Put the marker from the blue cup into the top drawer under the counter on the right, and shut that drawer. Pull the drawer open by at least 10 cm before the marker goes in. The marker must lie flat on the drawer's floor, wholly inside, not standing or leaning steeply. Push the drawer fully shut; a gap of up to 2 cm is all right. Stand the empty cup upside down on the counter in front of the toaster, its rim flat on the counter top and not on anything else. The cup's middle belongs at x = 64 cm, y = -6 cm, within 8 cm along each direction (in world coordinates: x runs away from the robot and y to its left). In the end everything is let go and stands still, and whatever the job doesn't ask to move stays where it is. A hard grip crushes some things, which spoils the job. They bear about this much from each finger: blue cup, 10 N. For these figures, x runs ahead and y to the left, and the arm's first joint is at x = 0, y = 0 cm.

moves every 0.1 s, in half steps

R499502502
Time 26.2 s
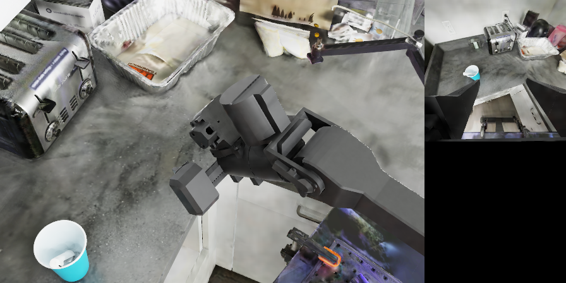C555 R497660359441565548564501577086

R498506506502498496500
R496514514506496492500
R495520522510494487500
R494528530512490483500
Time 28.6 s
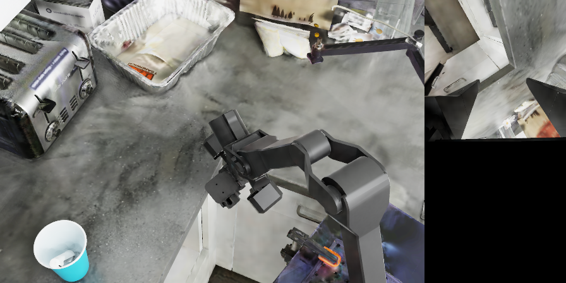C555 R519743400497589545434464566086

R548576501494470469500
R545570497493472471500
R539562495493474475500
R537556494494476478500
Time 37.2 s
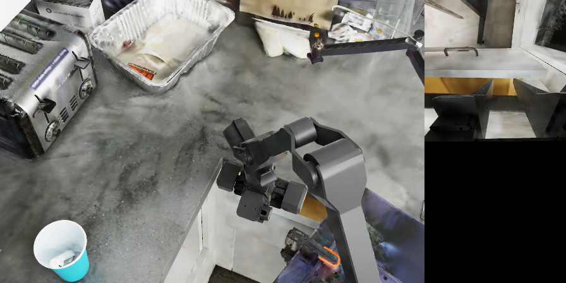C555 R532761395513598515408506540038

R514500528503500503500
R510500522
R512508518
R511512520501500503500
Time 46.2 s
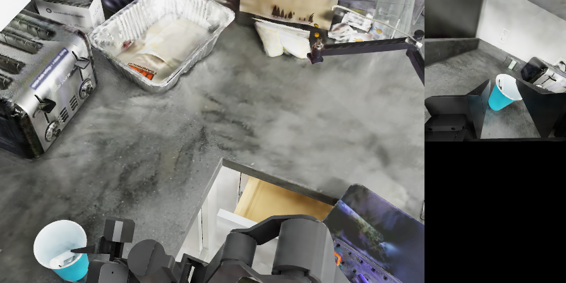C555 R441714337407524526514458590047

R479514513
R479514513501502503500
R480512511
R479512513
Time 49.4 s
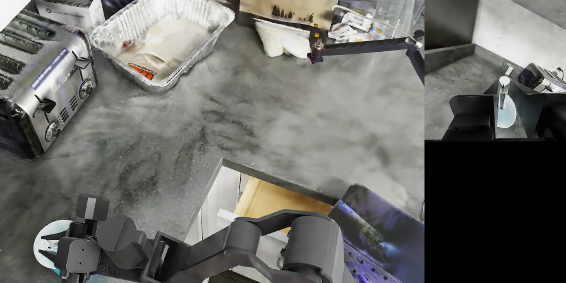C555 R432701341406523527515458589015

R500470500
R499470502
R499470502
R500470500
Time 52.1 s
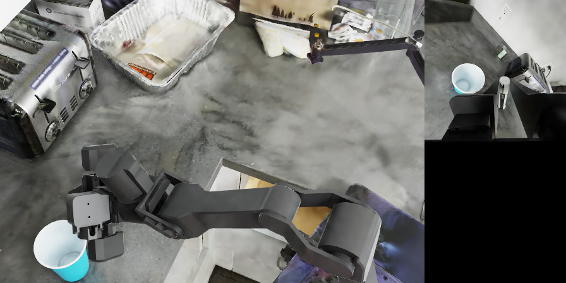C555 R444700362421552533491438578015

R570564571515490454500
R579564569513488454500
R586562563509484454500
R595558558504482454500
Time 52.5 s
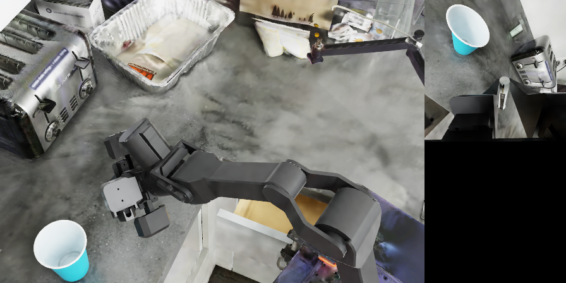C555 R460712376438572530464439571015

R601554550502478455500
R605548540497476457500
R608544533492476462500
R609538525489474465500
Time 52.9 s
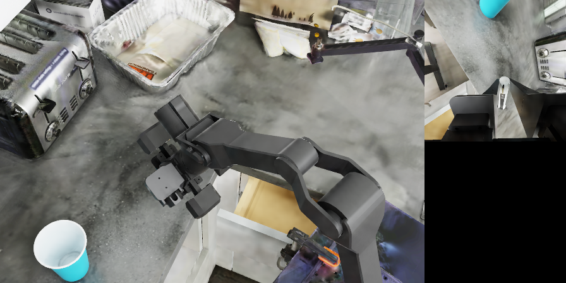C555 R481722383457588518437456564015

R606532513487474470500
R602524505482474475500
R597518498480474481500
R590510493480474485500
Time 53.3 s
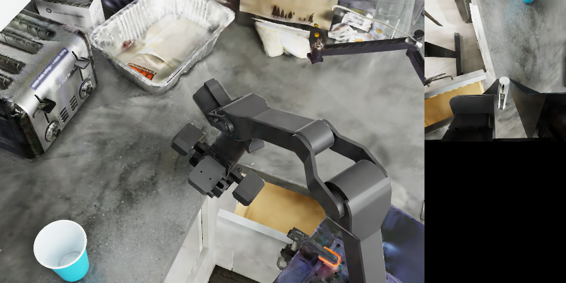C555 R501726384469595500420474555015

R585504489481476490500
R576498485481478494500
R567496485481482498500
R559494484480484500500
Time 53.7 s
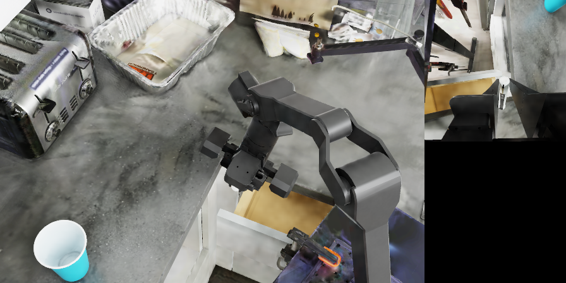C555 R516726381474595483413484546015

R548494484484486502500
R541492485486488503500
R530492487490490502500
R521494492492492503500
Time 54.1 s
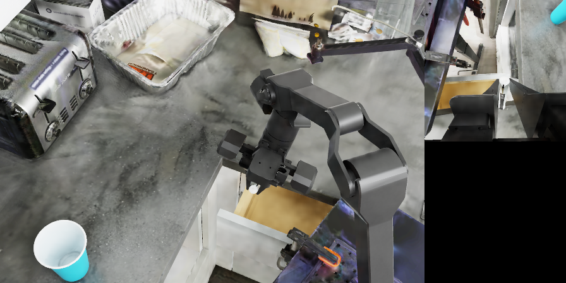C555 R524724379474593473409486540015

R513496495496496500500
R505498498
hold
hold
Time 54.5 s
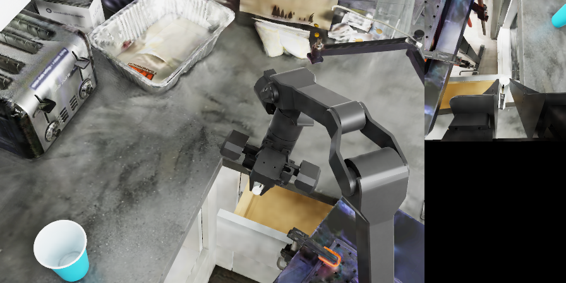C555 R525724378474592471409486539015

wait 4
R501510503494500499500
R502522505490500498500
R502528505486498496500
R501526507486498498500
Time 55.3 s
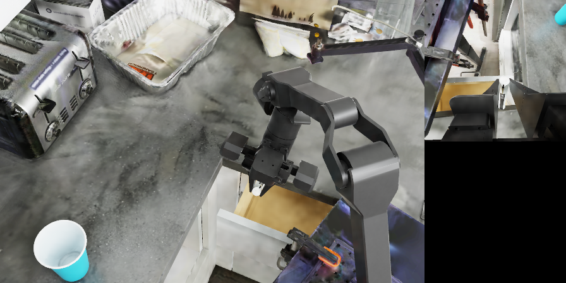C555 R525728379475590465409490540015

R502526505487498499500
R504526506488500497500
R503526508488500497500
R501526507488498497500
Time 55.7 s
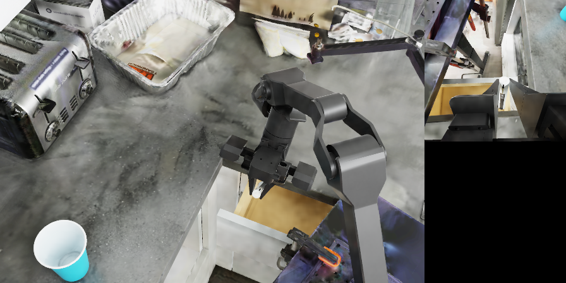C555 R525733381477587457408495540015

R502528505486498498500
R502528505486500498500
R502528505488500497500
R504526506488500497500
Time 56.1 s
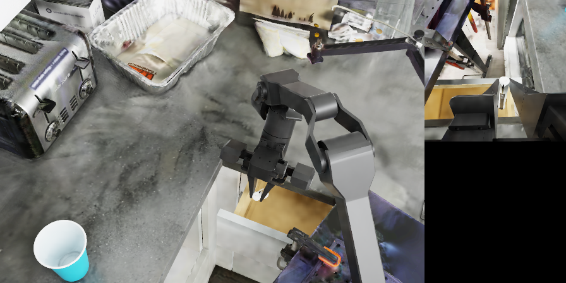C555 R526738382478584450408500540015

R504526506492498499500
R504528506494498498500
R503528508500498496500
R502528510504498495500
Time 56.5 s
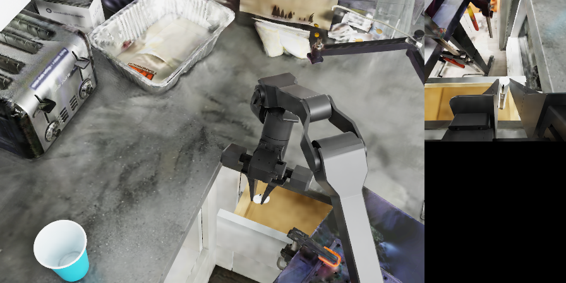C555 R527744383481583447408503538015

R506528507507498494500
R506528507509498495500
R505528509511498494500
R507530509513498495500
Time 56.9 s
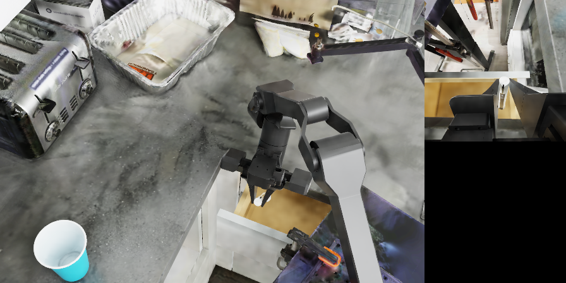C555 R528749385484587453407504537015

R505530509513498495500
R505530509511500494500
R505528509511498494500
R506524507511500496500
